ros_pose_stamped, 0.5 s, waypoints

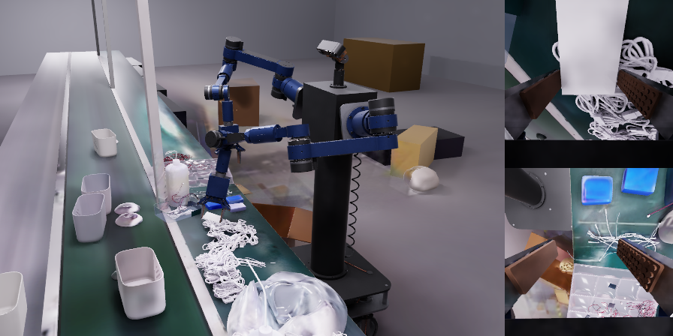R 347 -230 140, -1 9 -100, 100 5 -1, 74. L 519 53 23, 25 7 -97, -90 38 -21, 70. Camera 938 1677 851, -32 -88 -34, -94 34 0
right_pose: {position: {x: 0.3466, y: -0.2299, z: 0.1403}, orientation: {x: -0.687, y: -0.725, z: -0.030, w: 0.036}}
right_gripper: {position: 0.0739}
left_pose: {position: {x: 0.5188, y: 0.0531, z: 0.0232}, orientation: {x: -0.557, y: 0.821, z: -0.042, w: 0.123}}
left_gripper: {position: 0.0696}

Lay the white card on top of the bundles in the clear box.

right_pose: {position: {x: 0.3466, y: -0.2300, z: 0.1403}, orientation: {x: -0.687, y: -0.725, z: -0.030, w: 0.036}}
right_gripper: {position: 0.0751}
left_pose: {position: {x: 0.5190, y: 0.0532, z: 0.0235}, orientation: {x: -0.557, y: 0.821, z: -0.042, w: 0.123}}
left_gripper: {position: 0.0604}
